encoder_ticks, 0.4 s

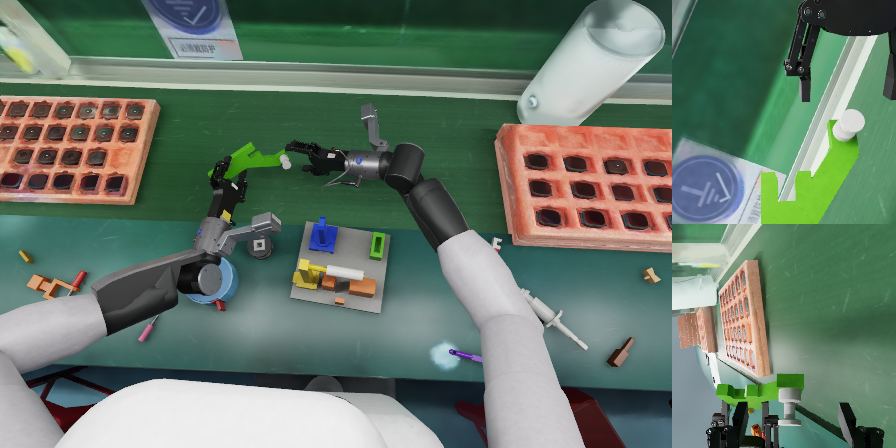R joints 40 17 -43 -60 124 44 -21, 545 66 128, 27 85 -44, -17 -41 -90, 69. L joints -37 54 88 -99 -13 23 48, 511 209 132, 99 -9 -15, -17 -41 -89, 44. Camera 142 -32 841, 33 1 -94, 4 -100 0
2507,2238,1560,1361,3457,2553,1805,69,1627,2663,3045,919,1895,2312,2600,44

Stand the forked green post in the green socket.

2529,2196,1548,1425,3421,2553,1841,70,1627,2663,3045,919,1895,2312,2600,28
